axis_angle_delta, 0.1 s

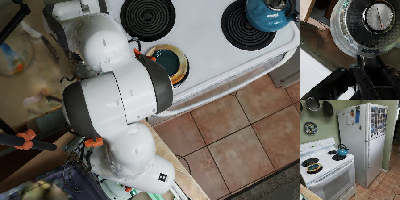R 158 473 141, -20 -8 -98, -40 92 1, 25. Camera 58 -16 1229, 12 15 -98, 77 -64 0

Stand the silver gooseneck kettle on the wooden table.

position: -4.3 -0.3 0.0; rotation: 0.20 -0.64 -0.74 3.3; gripper: 0.0
